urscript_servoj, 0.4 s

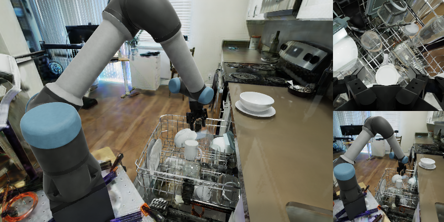R joints -177 -43 96 -136 -111 92, 615 73 -89, -9 -36 -93, -99 -1 11, 84. Camera 32 -425 435, 51 71 -49, 81 -58 1
servoj([-3.0963, -0.7551, 1.6810, -2.3782, -1.9402, 1.6035])
rq_move(2)

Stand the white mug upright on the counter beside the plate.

servoj([-3.0798, -0.6090, 1.6680, -2.4905, -1.9543, 1.6043])
rq_move(1)
